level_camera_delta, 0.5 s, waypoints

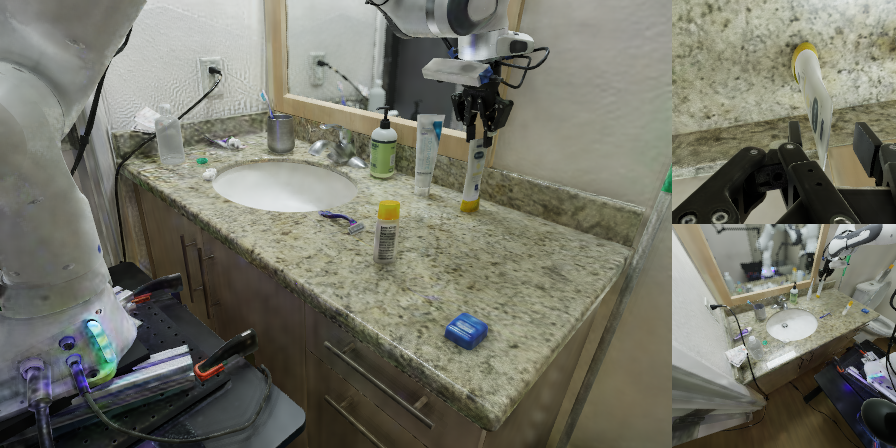R 309 227 866, 17 98 10, -53 1 85, 42. Camera 388, 1 45 89, 100 -2 0

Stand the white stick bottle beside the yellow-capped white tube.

R486457490500500503515
